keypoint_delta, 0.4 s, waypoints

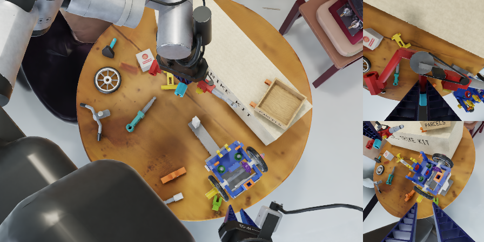R 126 1091 -31, -10 73 67, 88 38 -28, 30. L 9 1123 283, 10 99 -11, 91 -14 -39, 13. Camera 1312, 0 99 16, 100 0 0

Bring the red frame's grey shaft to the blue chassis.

R465497532503482517479511488 L478522387509463416532466397
